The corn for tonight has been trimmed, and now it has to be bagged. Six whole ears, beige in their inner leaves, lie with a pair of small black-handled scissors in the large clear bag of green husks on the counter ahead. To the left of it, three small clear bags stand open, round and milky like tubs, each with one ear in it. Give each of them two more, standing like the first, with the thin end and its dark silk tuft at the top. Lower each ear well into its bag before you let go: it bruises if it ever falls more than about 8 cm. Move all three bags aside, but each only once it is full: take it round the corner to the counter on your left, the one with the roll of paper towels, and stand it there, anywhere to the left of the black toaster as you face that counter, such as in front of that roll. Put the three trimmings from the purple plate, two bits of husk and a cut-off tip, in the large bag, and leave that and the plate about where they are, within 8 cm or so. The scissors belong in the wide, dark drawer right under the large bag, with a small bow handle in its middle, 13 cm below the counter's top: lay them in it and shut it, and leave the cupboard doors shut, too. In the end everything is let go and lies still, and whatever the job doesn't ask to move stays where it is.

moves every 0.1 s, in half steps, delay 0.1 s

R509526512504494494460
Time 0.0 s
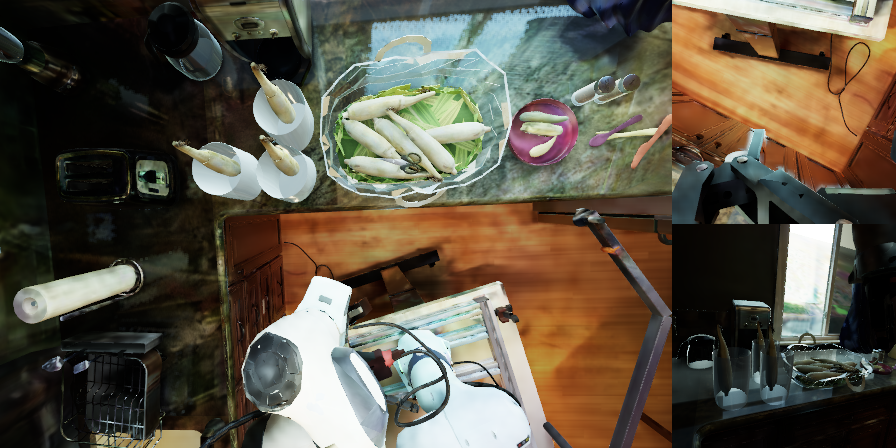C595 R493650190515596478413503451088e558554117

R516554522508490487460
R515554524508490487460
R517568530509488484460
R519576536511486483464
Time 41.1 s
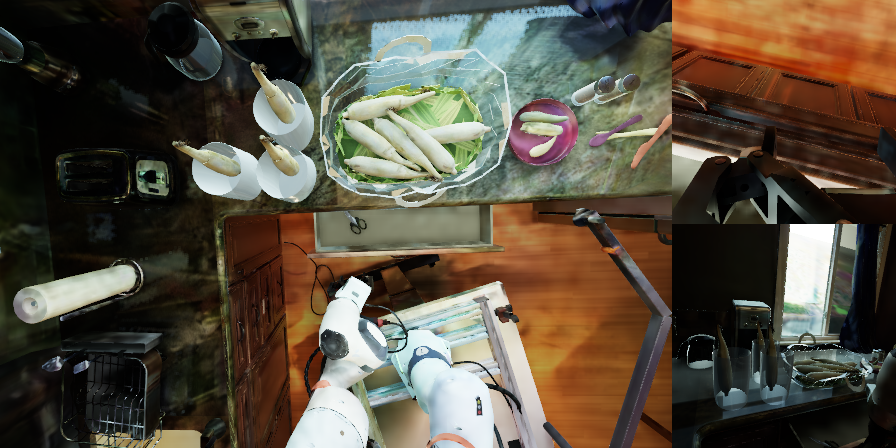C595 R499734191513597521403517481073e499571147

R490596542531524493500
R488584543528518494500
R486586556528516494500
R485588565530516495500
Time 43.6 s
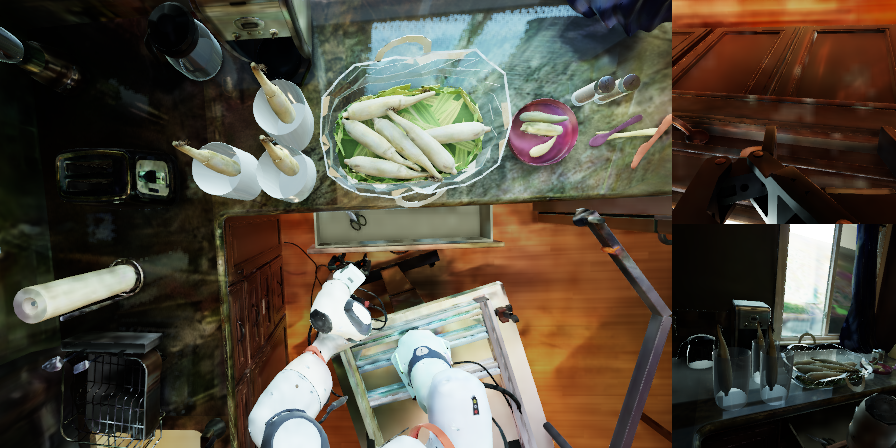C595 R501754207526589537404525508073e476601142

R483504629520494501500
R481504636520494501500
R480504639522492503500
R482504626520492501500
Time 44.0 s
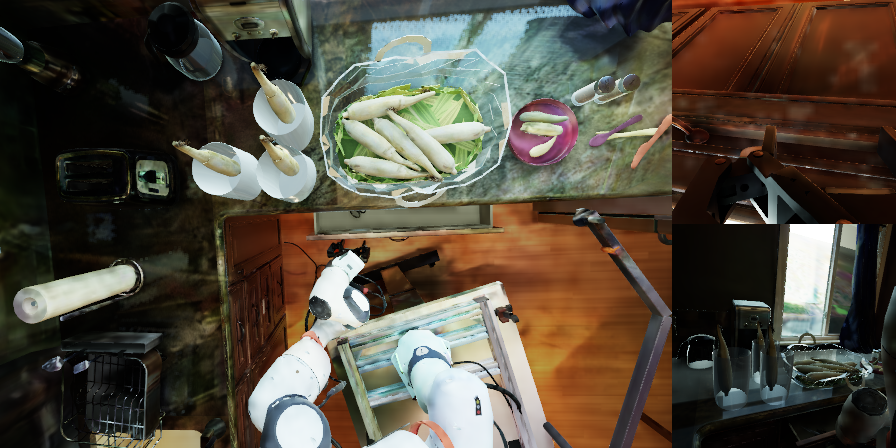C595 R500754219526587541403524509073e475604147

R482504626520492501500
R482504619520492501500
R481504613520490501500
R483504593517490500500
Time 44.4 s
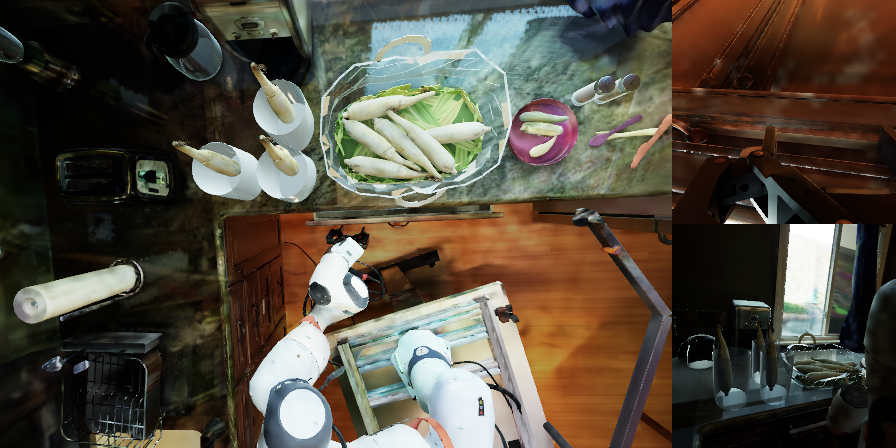C595 R499754233525585546403523511073e474608152

R484504585515490501500
R485504576515490501500
R485504571513490502500
R486504562513492500500
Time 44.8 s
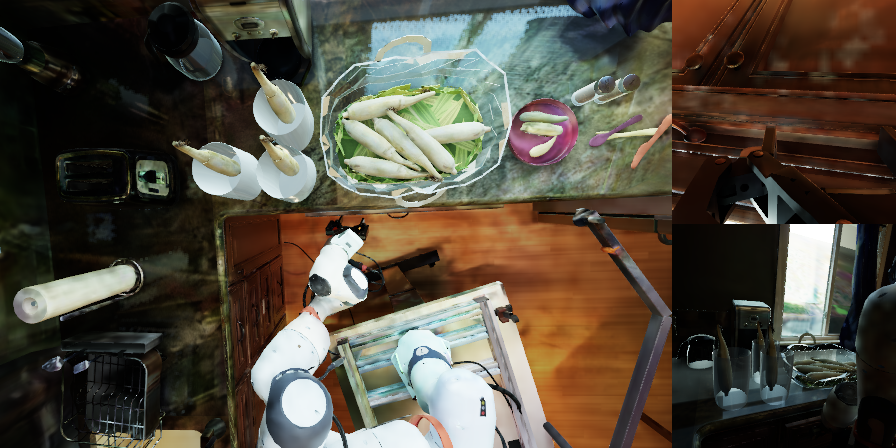C595 R498754240525584549403522511073e474611155

R488504560513492500500e493538509
R487504558512492498500
R486504556511492500500
R487504558511492500500
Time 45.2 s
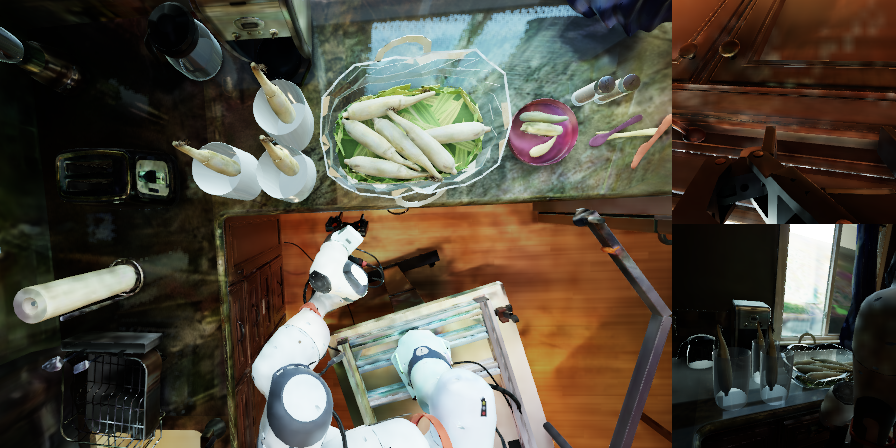C595 R498754244524583551403522511073e474613156

R487504558511492500500
R488504555511492500500
R489502551511492500500
R488502545511492500500
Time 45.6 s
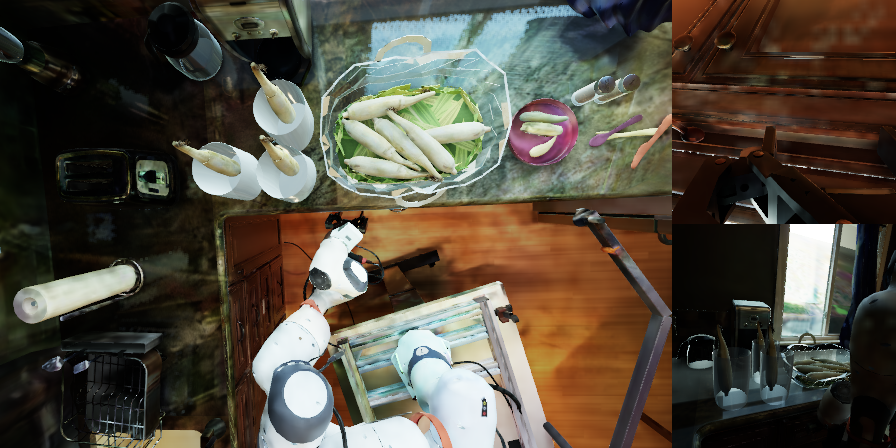C595 R498754246524582551403521511073e474614157

R489502540510492498500
R488502538508492499500
R490502536508492499500
R491502533508494499500
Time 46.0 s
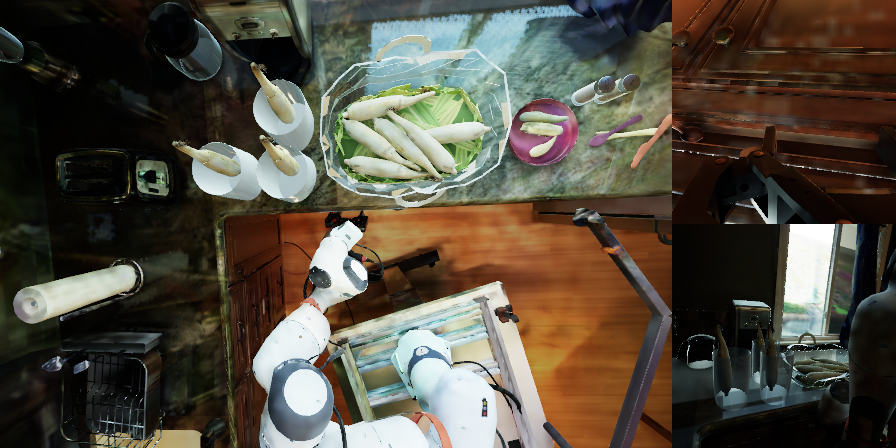C595 R498754247524582552403521511073e474615158

R492502526506496500500
R494500524506498500500
R494498524507498502500
R496496523505500502500
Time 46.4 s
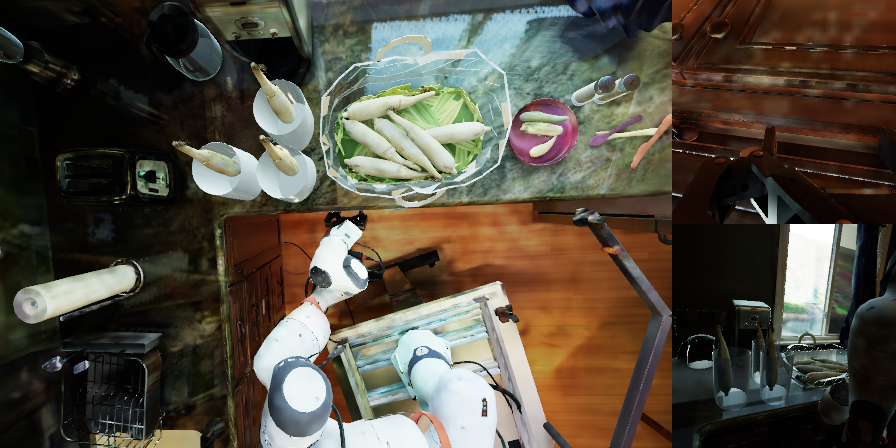C595 R497755249523581554403522509073e473616158

R496496523
R496496523
R496496523
R496486495505500502482
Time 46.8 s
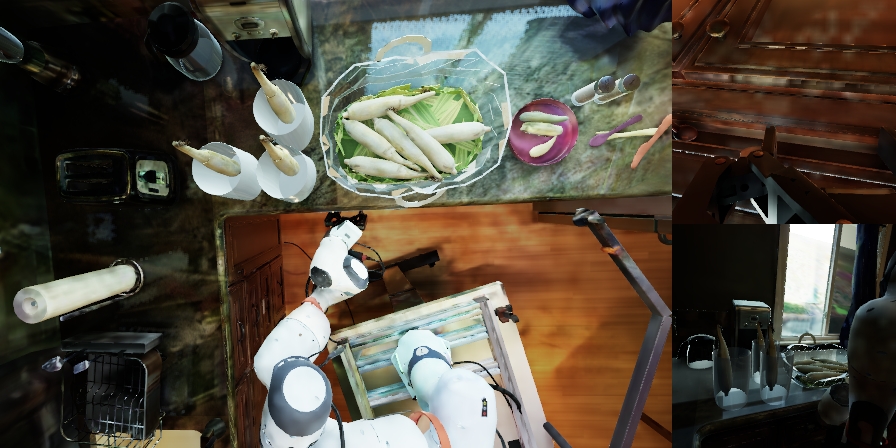C595 R497755249523581554403522508073e473617157

R498478465505500502482
R502476459504502501486
R518448426500500500500
R524420396493496498500
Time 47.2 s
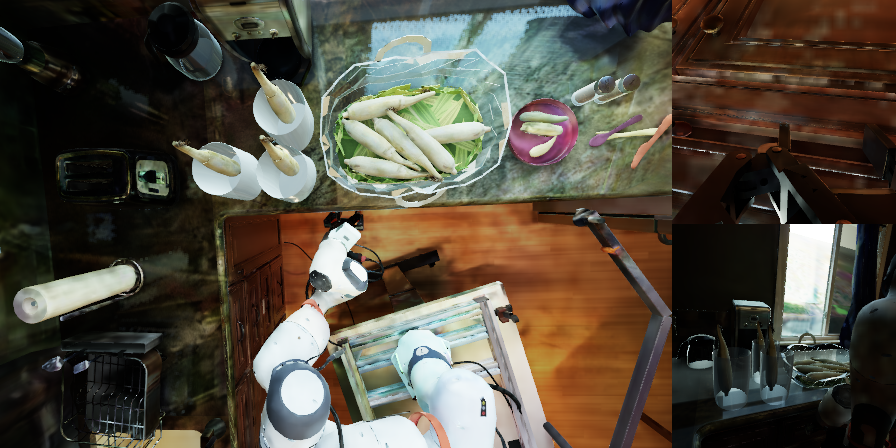C595 R495754248521580556402521507055e473616155

R533380397484490497500
R530394413482492498500
R533376426474488499500
R536362436468482499500
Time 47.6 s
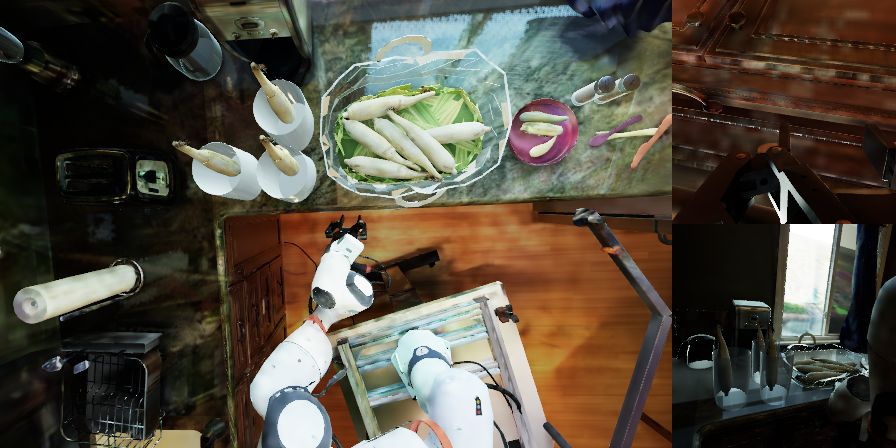C595 R498742241520580557403523501055e476604150

R542344440463476498500
R548336438457474499500
R548342432451472499500
R548366444445468501500
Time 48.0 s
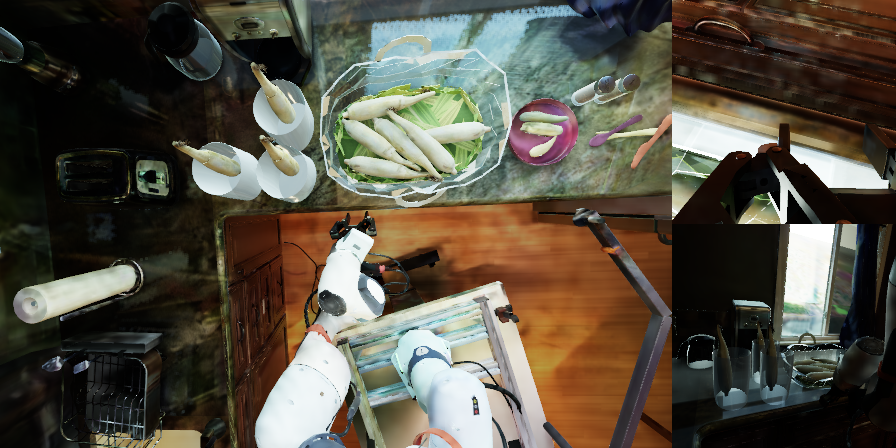C595 R504718245517583554405528488055e490581149

R547392460439464503500e717348483
R542436481443466506500e684394521
R538468499447470506500e652428549
R527488516453472506500
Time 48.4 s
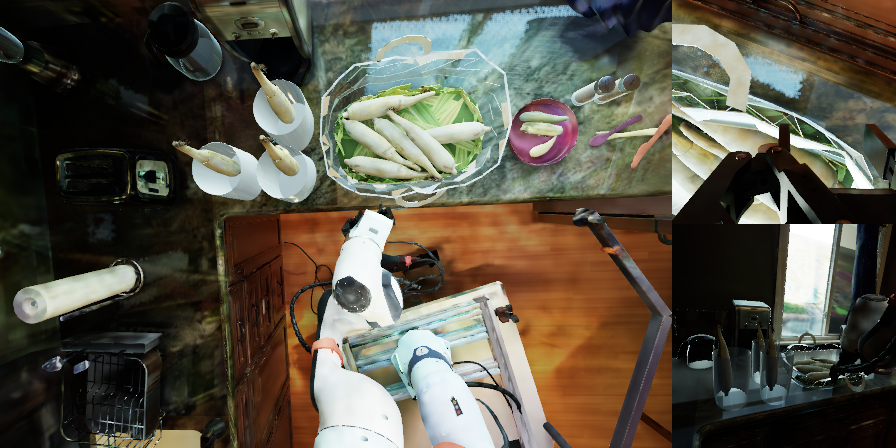C595 R513697249514590540409528471055e512562145

R510500509464480507500
R506500521469480507500
R505502530470480506500
R507500542470478505500
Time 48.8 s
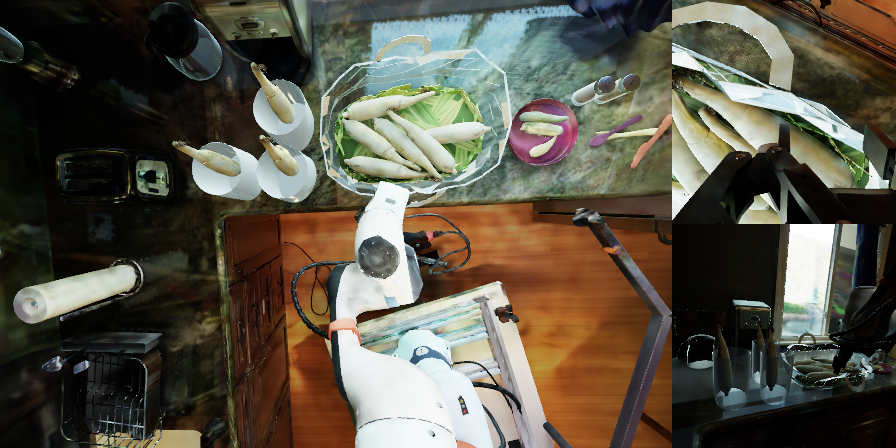C595 R520694256511595529412523459055e523558154

R501498533474482505500
R500494536475484507500
R497494539475482507500
R500494547472482506500
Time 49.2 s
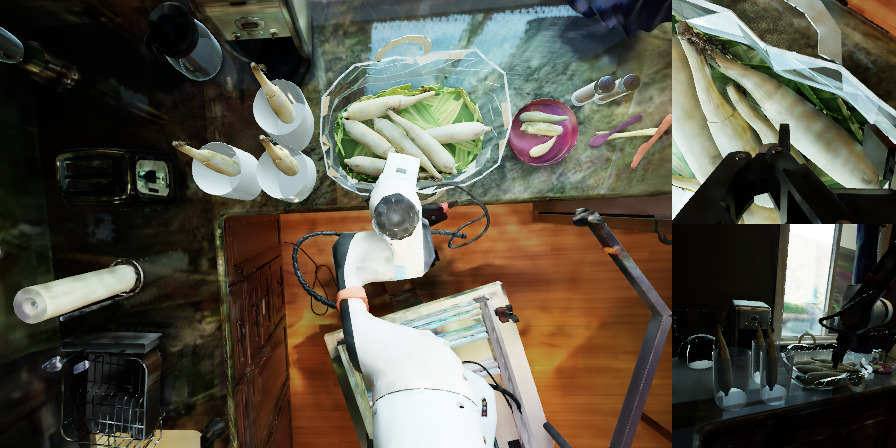C595 R525693266510597523416521451055e525559161

R498500537476484504500
R502502540477484502500
R501504544477482500500
R505504554474480499500
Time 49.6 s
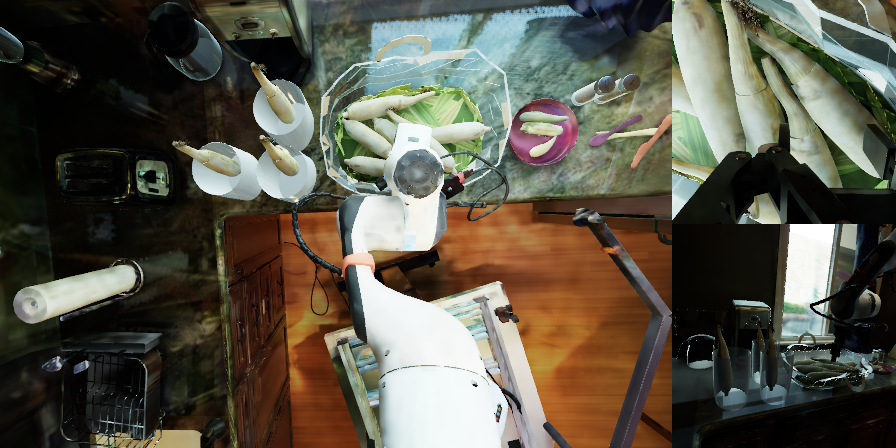C595 R529689277507598516420515442055e525562168

R499506543477484500500
R498506547477484500500
R498508552475484501500
R498504558474482503500e491554576
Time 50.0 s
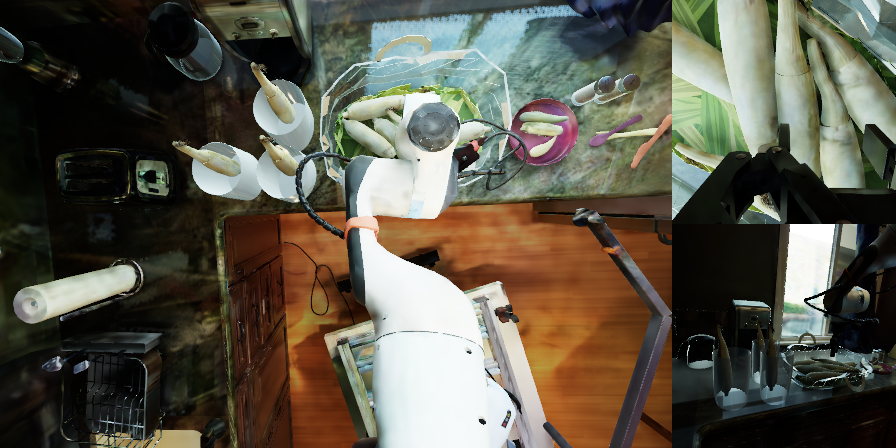C595 R535687287509599509425513435055e522567176

R494506549478484504500e497550567
R492508543478486504500
R487508534481488505500
R479508529481488505500
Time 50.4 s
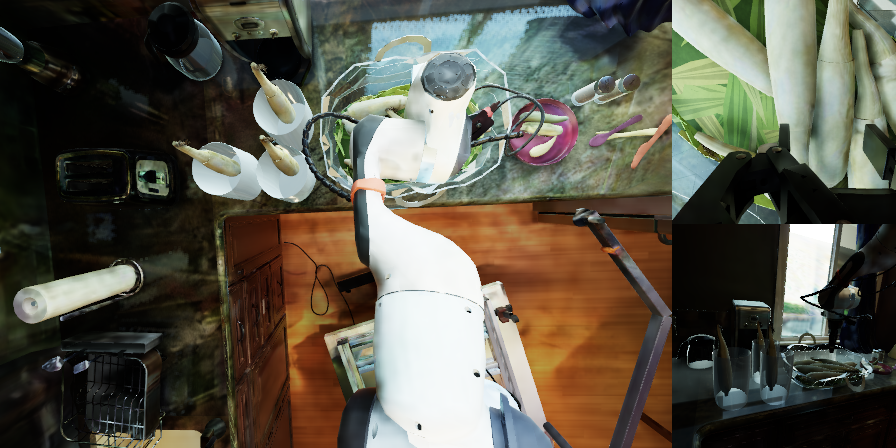C595 R540685296510599503430509429055e522573185

R477508523483490506500
R472508517483492506500
R472510510486492507500
R468510505486494507500
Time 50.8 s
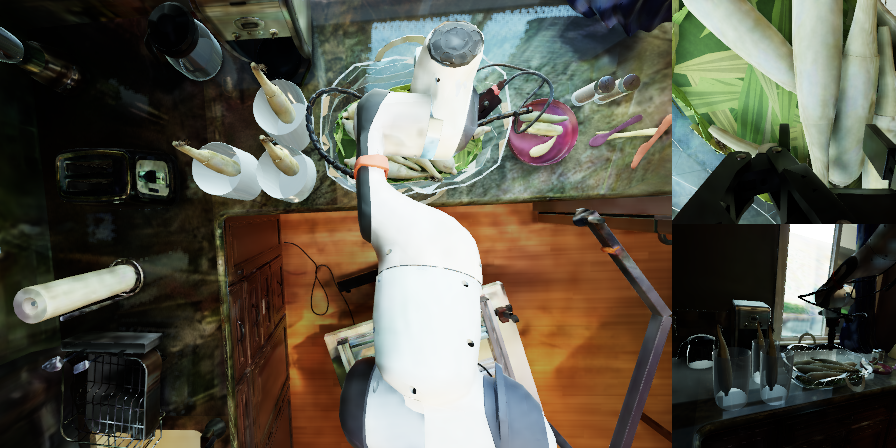C595 R542684302511599499433507426055e522578191

R469510503486494507500
R468508501488494507500
R468508501488494509500
R466508495488496509500
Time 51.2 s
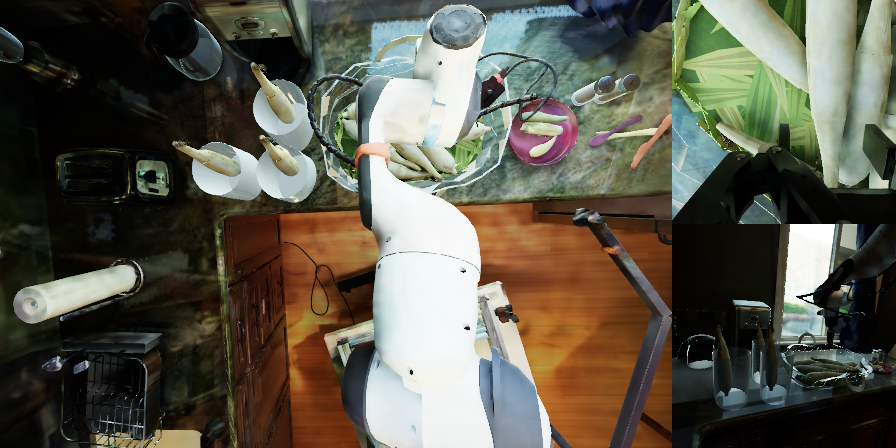C595 R544684305512599497435506424055e523581194

R462510490488498509500
R461510486491498510500
R460510483491498510500
R459510481491498510500
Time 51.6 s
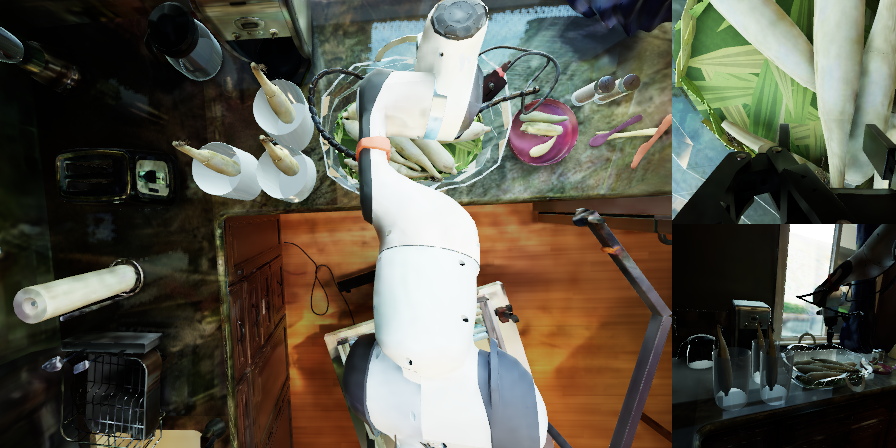C595 R544684307513599496435505424055e523582196

R459510481491498510500
R467508484492498507500
R480504490495500504500
R492502495
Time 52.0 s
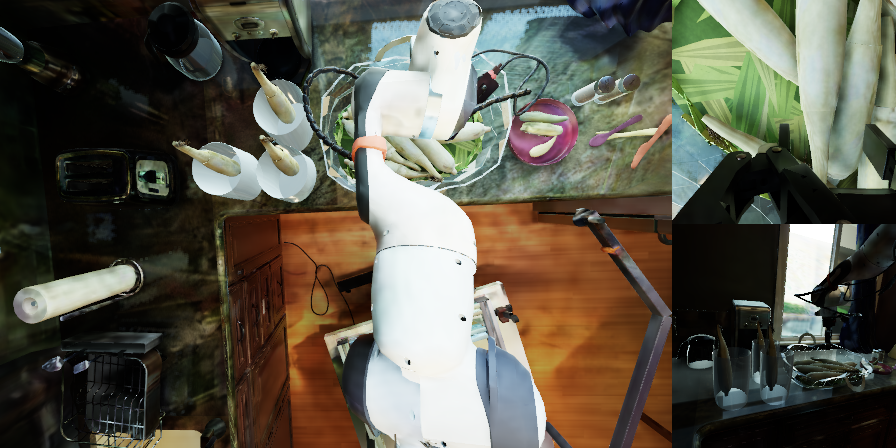C595 R540685305509599493436501423055e523583196

hold
hold
hold
hold
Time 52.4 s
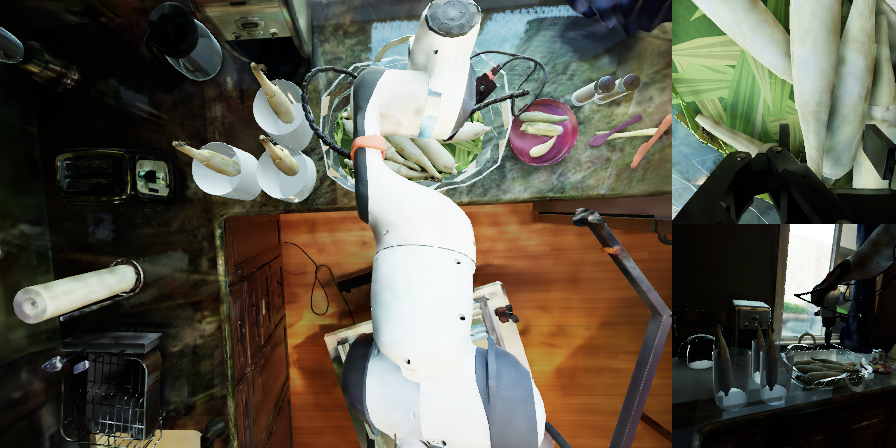C595 R539685304509599492436499423055e523583196

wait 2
R504526499
R508552499
R512578498499502496500
R515594501
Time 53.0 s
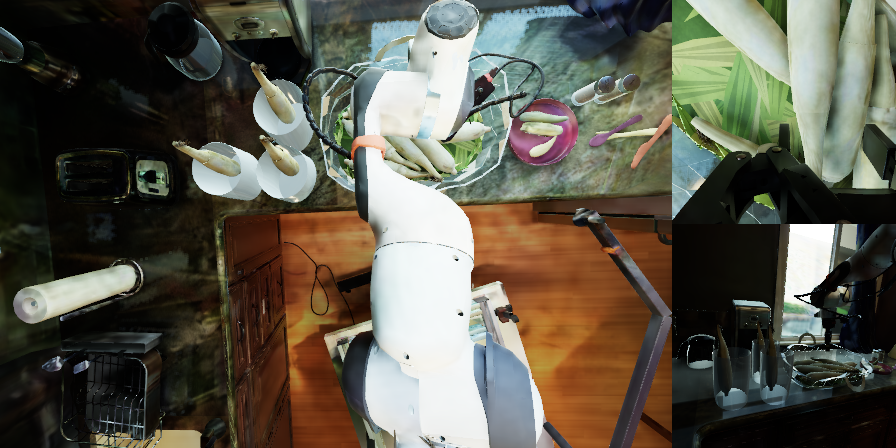C595 R539688304508599490435498424055e522584197

R515578505
R513564506505500496500
R510548505506498498500
R513534512506504500500
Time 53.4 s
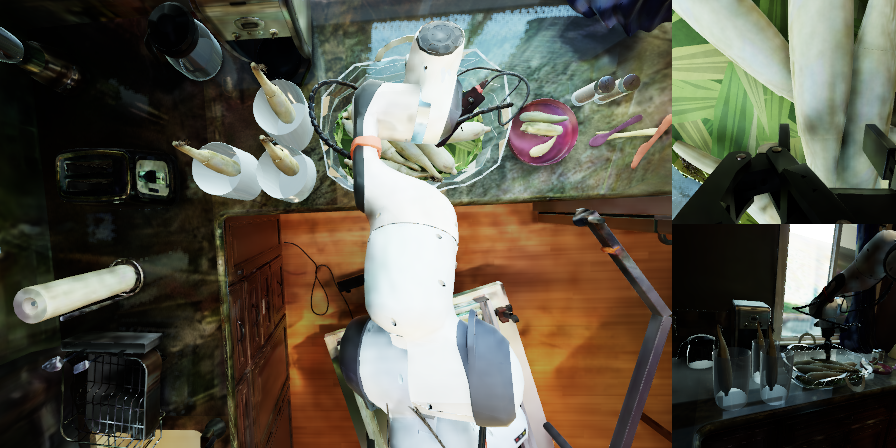C595 R541700303510599488434498425055e521589201

R517526517504510501500
R521522522504514501500
R523518528504518501500
R515514524503516501500
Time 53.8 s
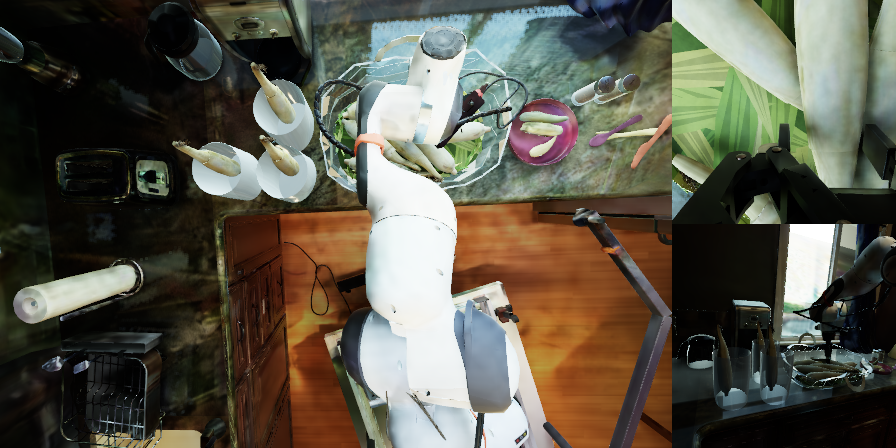C595 R543704304509599488432497427055e522592202

R511514517502512499500
R509518514501508497500
R510524511503508497500
R512526509503508497500
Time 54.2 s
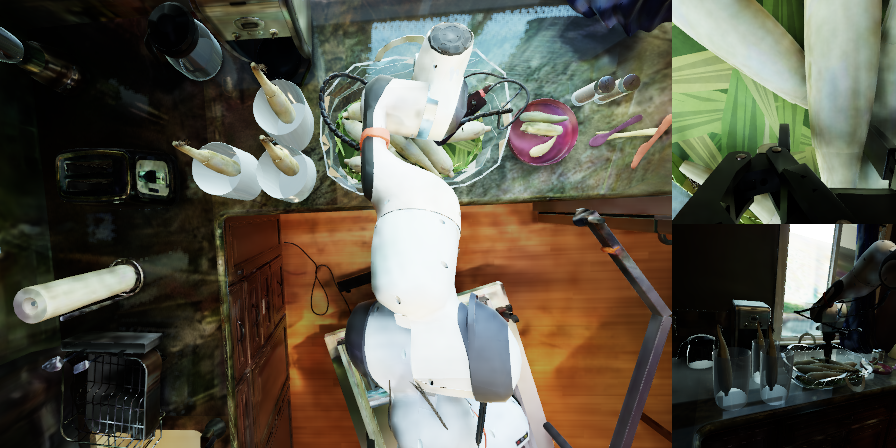C595 R543705305506599488429496430055e523594204

R513528508503506497500
R512520509503506497500
R512514510503504497500
R512512509503504497500
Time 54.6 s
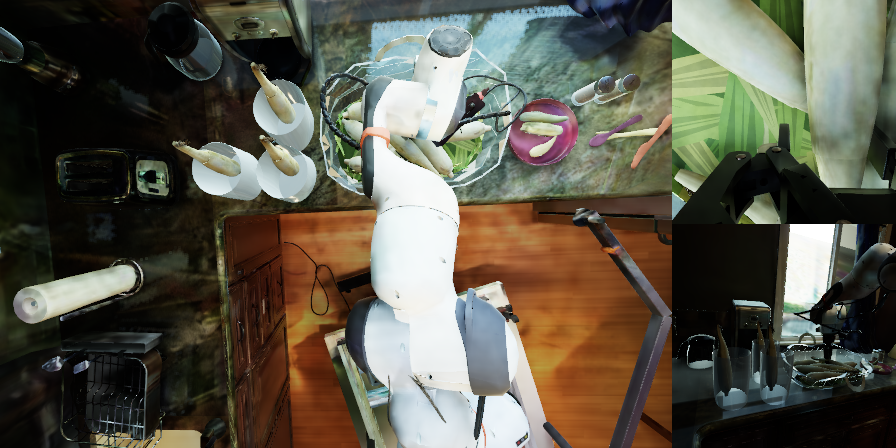C595 R543708305506599487428495431055e523595205

R512512509502504495500
R512512509502504495500
R512512509502504495500
R511510507502502495500
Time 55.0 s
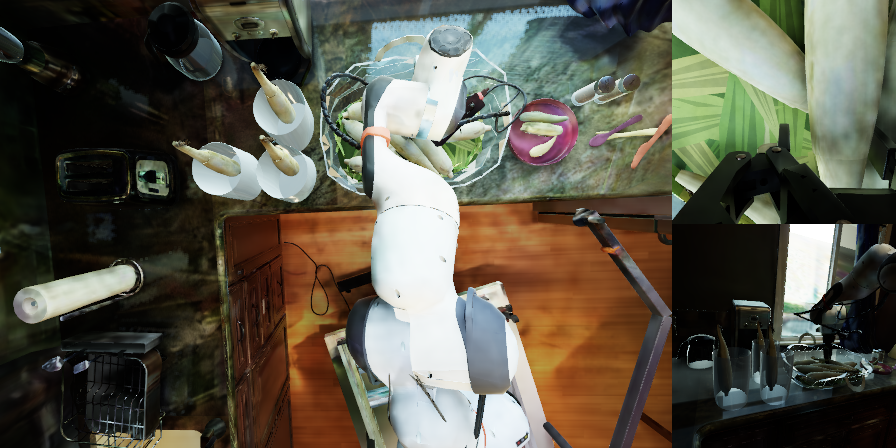C595 R544708305506599487427495432055e523595205

R509508507
R508506505
R506504504
R506500504
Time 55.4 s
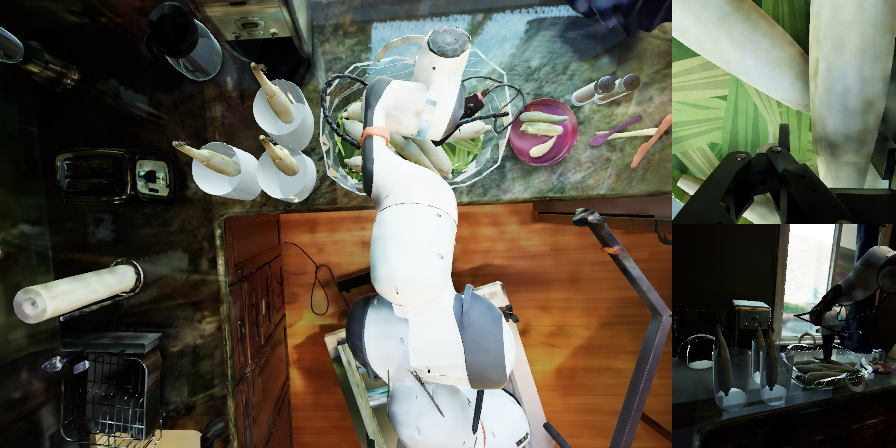C595 R544709306507599487426496433055e523597206

R503496503
R503494503
R503494501
R503494501
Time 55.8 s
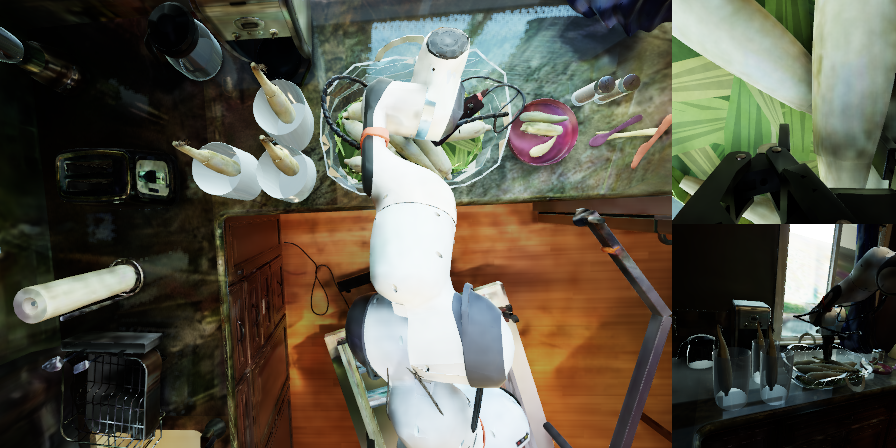C595 R545710306507599487426497433055e523597206

R502494499
R501494497
R501496497
R499496496
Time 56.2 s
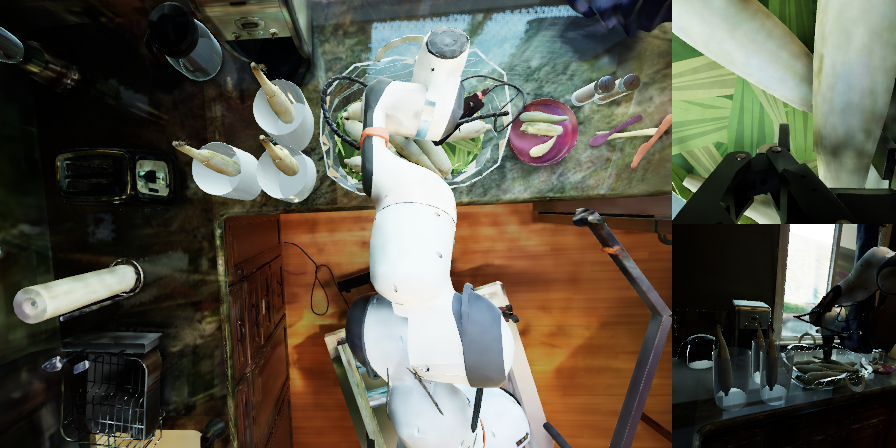C595 R545710306508599488426498432055e523597206

R499496496
R499496496
R499496496
R499496496
R499496496
R499498496
R499498496
R499498496
R499498496501502502460
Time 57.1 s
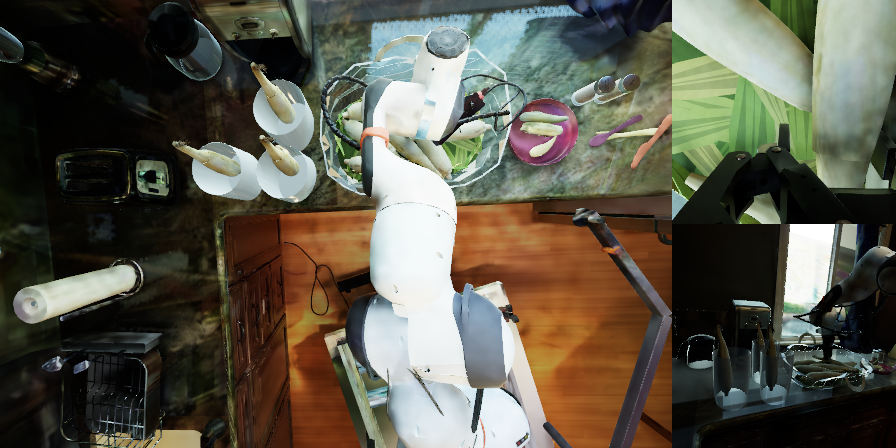C595 R545709307508599488427498432055e523597206

R499498496501502502460
R499500496501500502460
R503504497500500500460
R501506496500500500461
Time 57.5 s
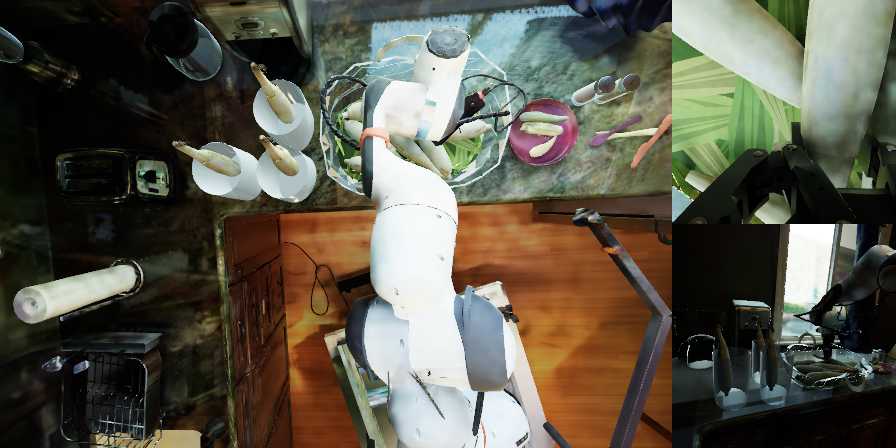C595 R545709307508599488426498432039e523596205

R501506496500500500461
R501506496500500500461
R501506496
R501504496
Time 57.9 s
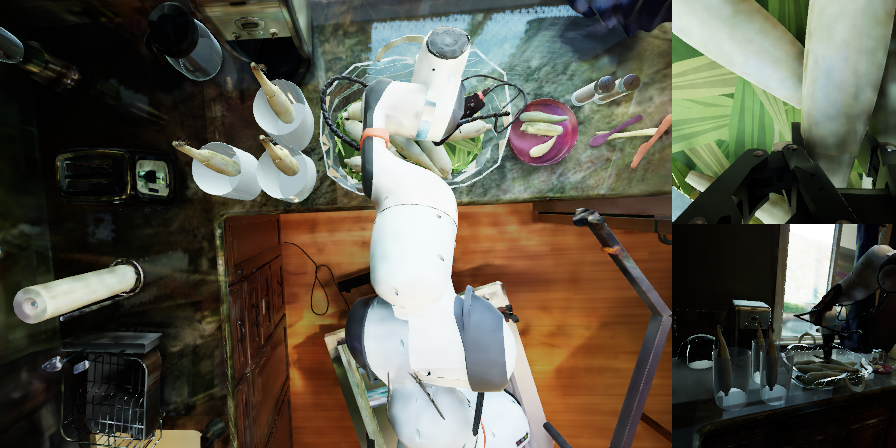C595 R545709307508599489426498433039e523596205

R501504497
R501504497
R499472503
R497438510
R488394513499498504490
R474354516501496508490
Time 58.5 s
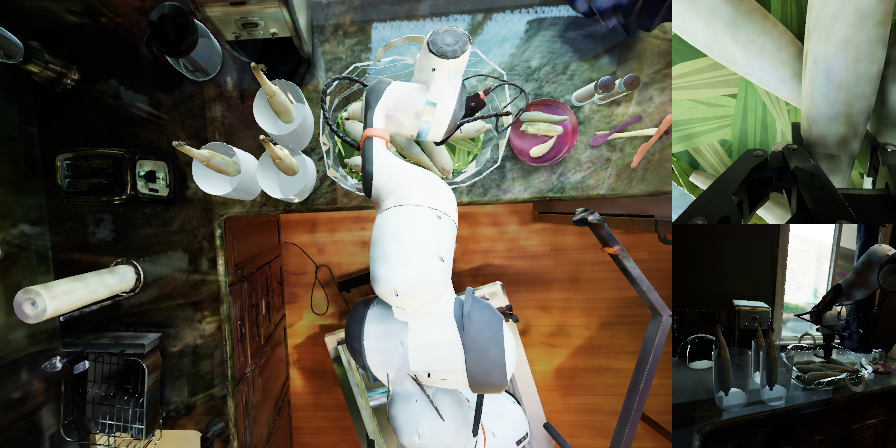C595 R545707307508599489426499433038e523595205

R441334502505488519490
R444366497504488518463
R428372477507484525464
R416380462510480533464
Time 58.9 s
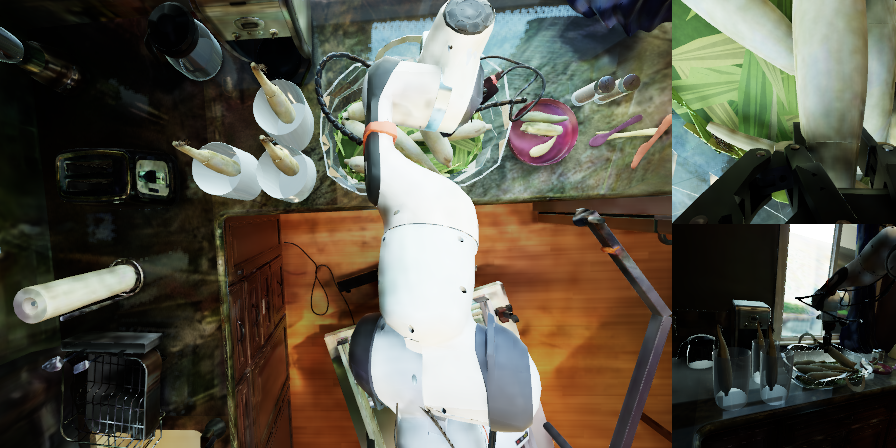C595 R541689309502600494428497431036e525586200

R398374452512476540490
R384364449517474547490
R409392461515480537490e547416425
R409388461518480538490e555420423
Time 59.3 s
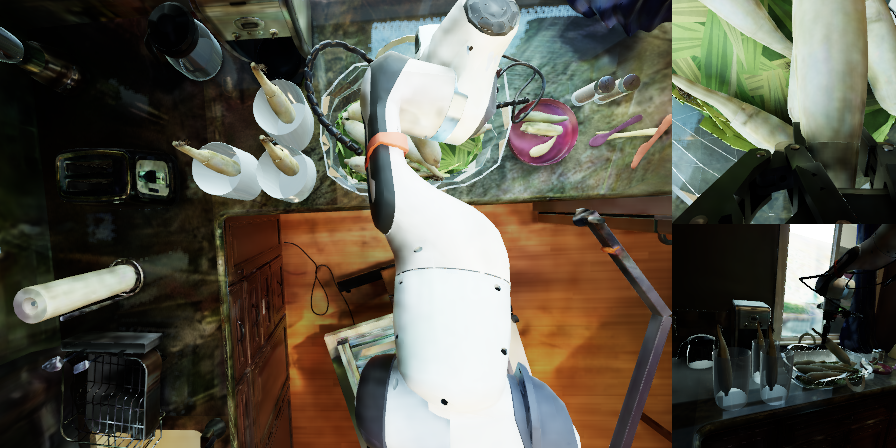C595 R529675304487599498436490424036e528575191

R405384460519478540490
R394370460523474545490
R387358458524474549490
R417386470520480537490
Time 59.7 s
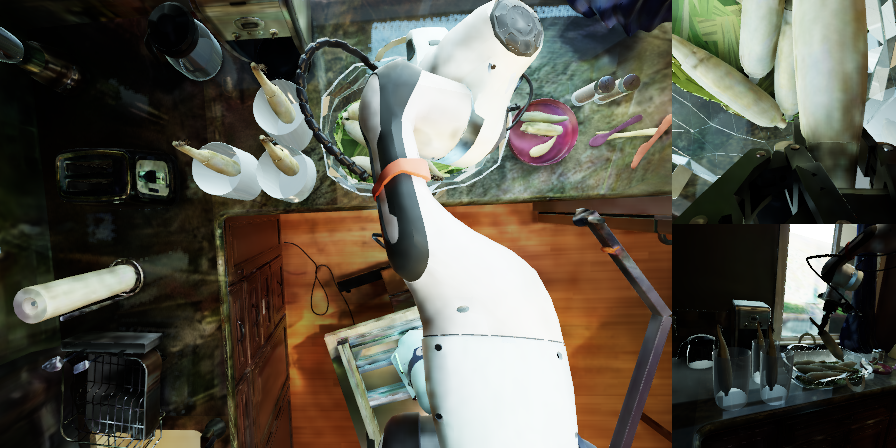C595 R518664299472596502444486418036e533567182

R416386467520480537490
R407390461522480539490
R387386453525476544490
R389392451526478542490
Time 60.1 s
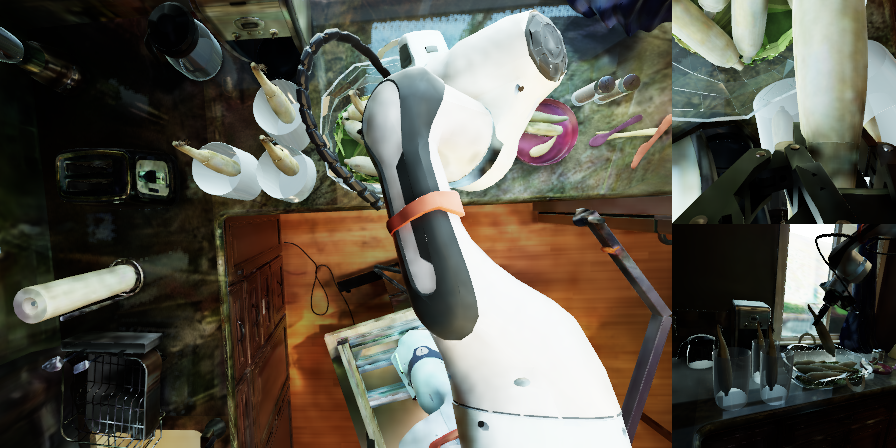C595 R503650292452587506457482411036e539560173

R397402450524480538490
R406412453522482537490
R431428468518486527490
R433432469518488525490
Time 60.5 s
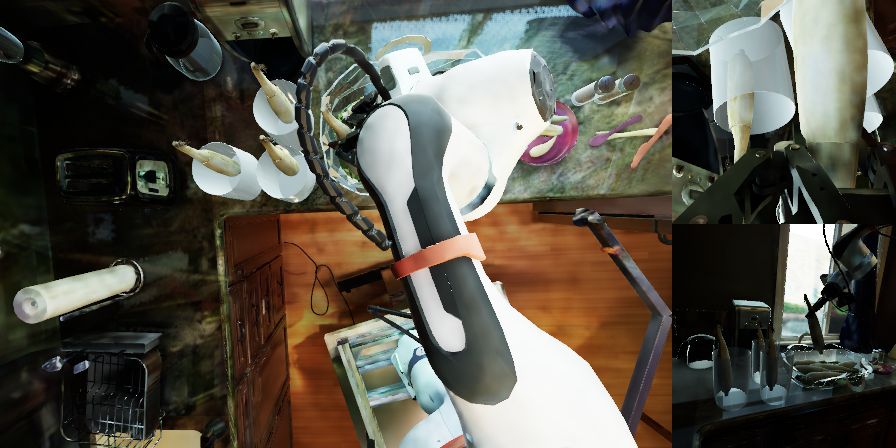C595 R489641284436577507469483407036e543556165

R429432468518488527490
R416430462520486531490
R430434470518488525490
R428434471518488525490
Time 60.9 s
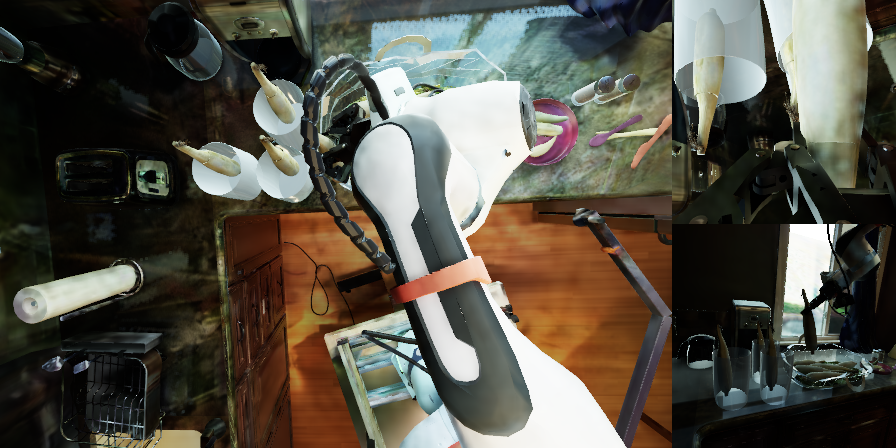C595 R480637278427568507476485404036e545555161

R423432470520488527490
R413430466522486530490
R429436475518488525490
R424440479518488527490
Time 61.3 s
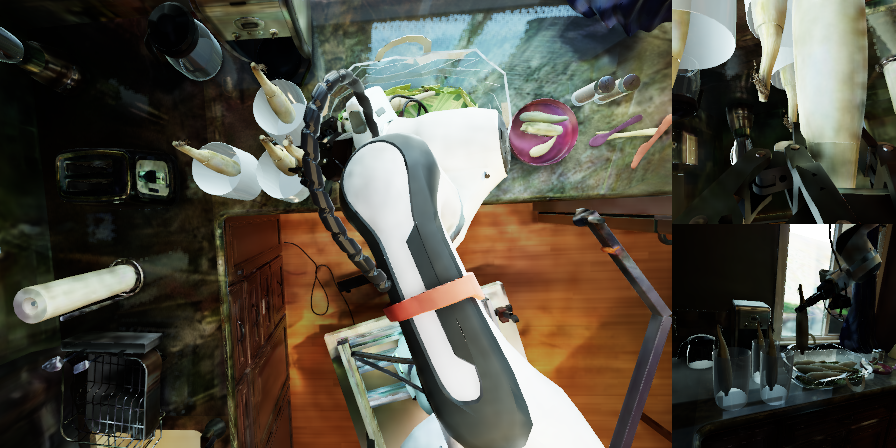C595 R469634271420559506483487402036e546554159

R418440485519488529490
R410442486522486530490
R423444492518488525490
R425450499517488524490
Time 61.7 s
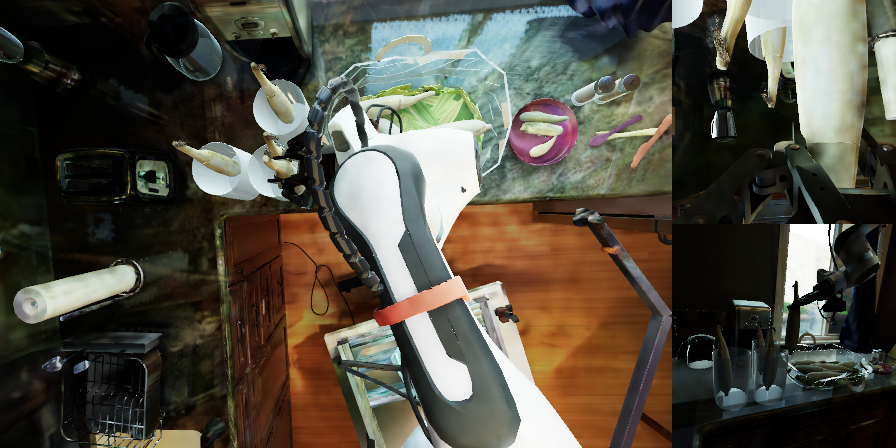C595 R459632267413549505490491401036e545554158

R431454510516488522490
R435458513514488522490
R438458516514488521490
R443458519513490519490
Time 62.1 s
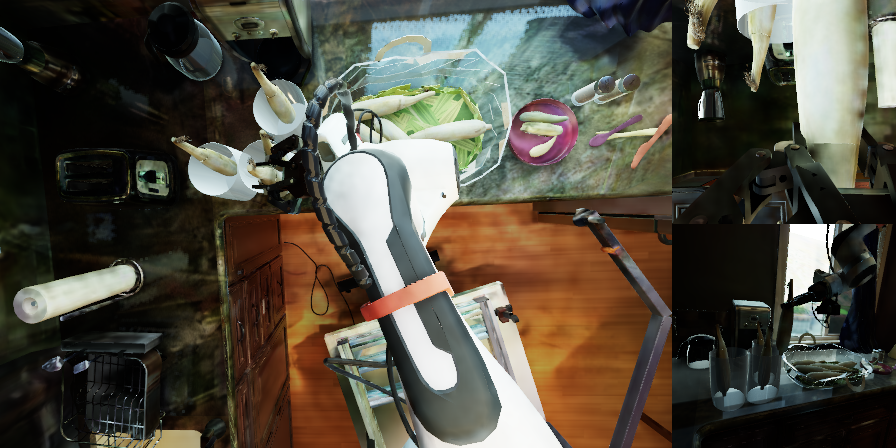C595 R452632264410543504493495400036e543554159

R446456522512490517490
R449452523512490515490
R451452524512490515490
R451450524512492515490
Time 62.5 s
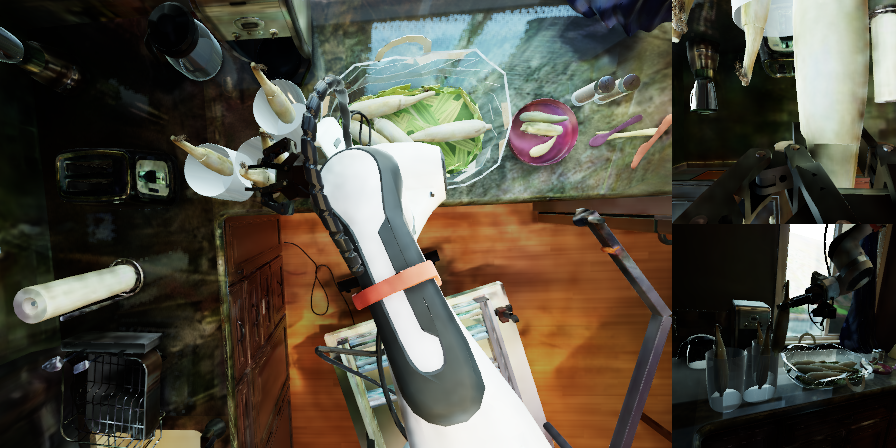C595 R448633264408539503496496400036e541555160

R451452524512492515490
R458452524511492513490
R464452524511492513490
R468450524510494511490
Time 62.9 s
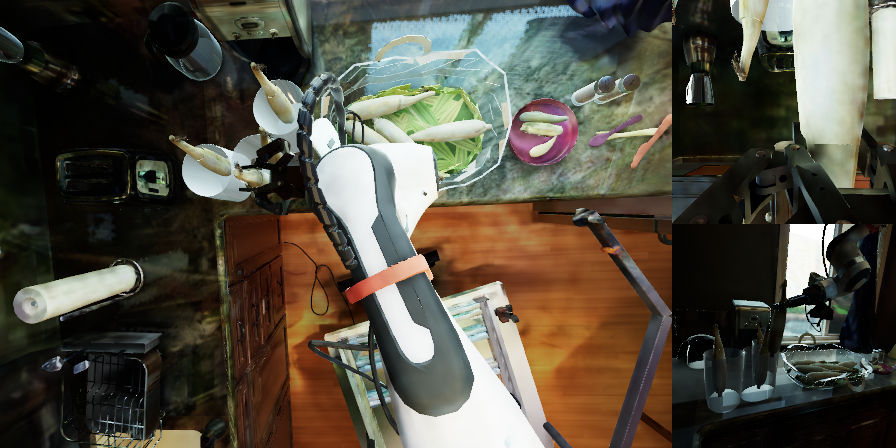C595 R446633264407537502497497400036e540555161

R471450525509494512490
R473450525508494510490
R473450525510494509490
R477456523509494507490
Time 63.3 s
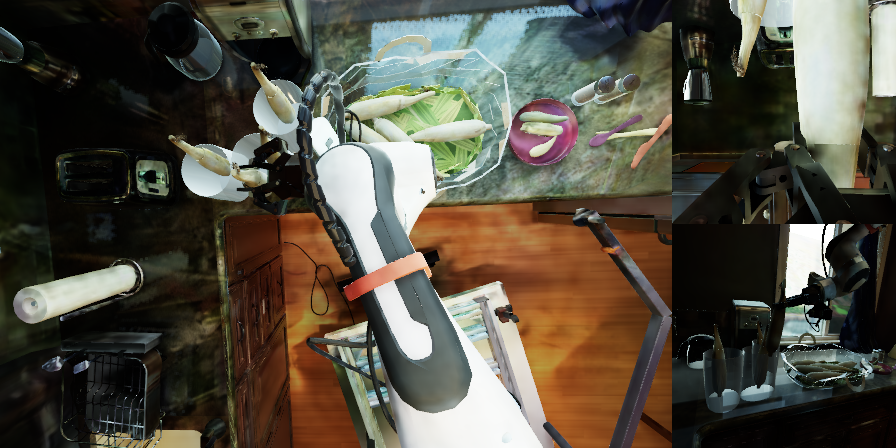C595 R444632264407536501498498400036e540555162

R484464521506496506490
R490476514504498505490
R498488507
R503498501
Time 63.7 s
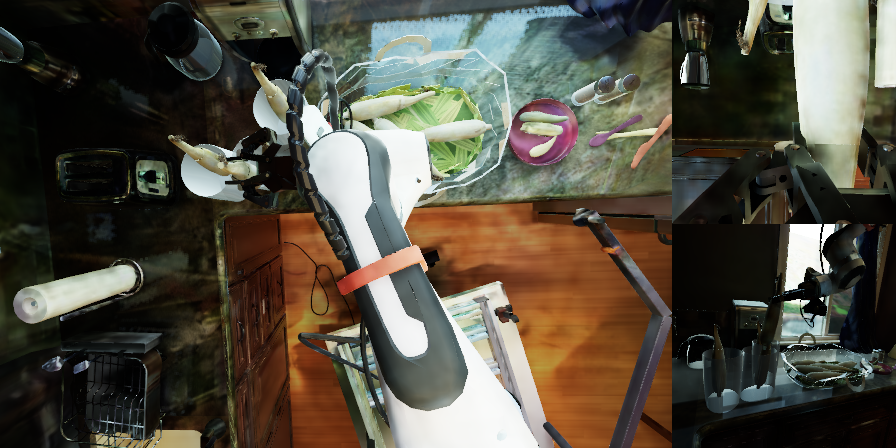C595 R441627267405533501500502400036e538556163

R506500498
R505500496
R502500495
R502500493
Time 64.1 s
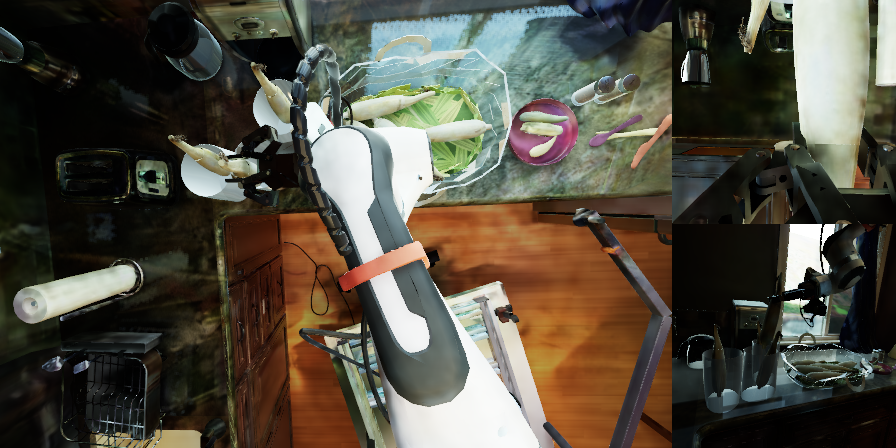C595 R442627267405532501500502400036e538556164

R500500494
R501500496
R502500495
R503500497
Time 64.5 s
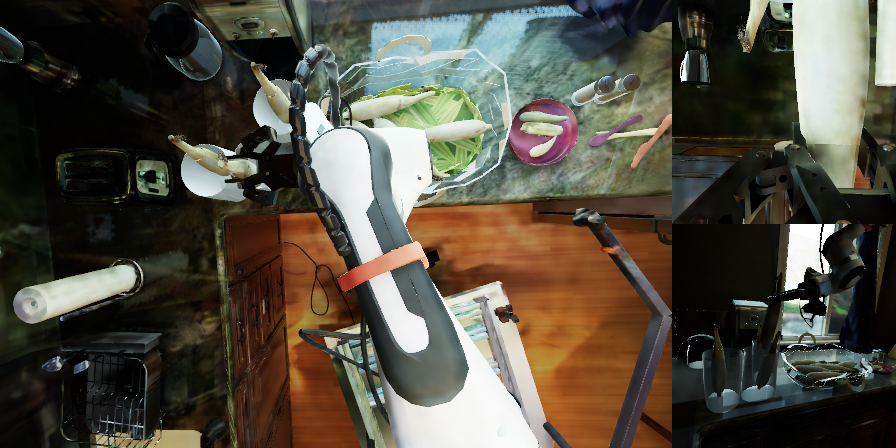C595 R441627267405532501500502400036e538556164

R503500497
R503500497
R503498497
R501498497
R501496497
R501496497
R501496497
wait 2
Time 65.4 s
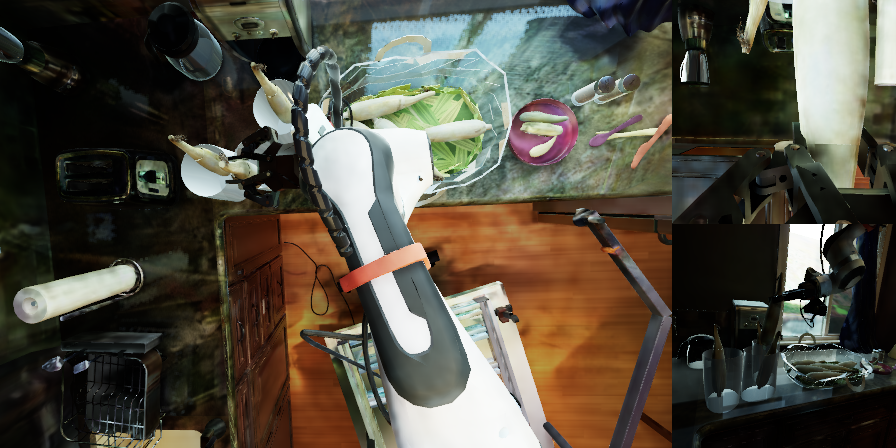C595 R442627267405532501500501400036e538556163

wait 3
R480504516501494491490
R460504531501486485490
R439506550502478476490
R420510567502472470490
